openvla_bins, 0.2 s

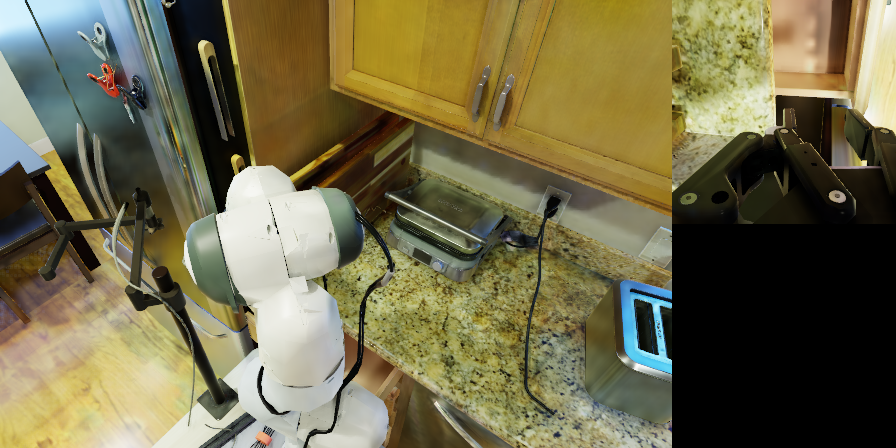R -184 155 1183, 6 54 84, -63 67 -39, 38. Camera 1051, -1 -71 -70

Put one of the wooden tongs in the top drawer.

130 91 110 143 115 136 157
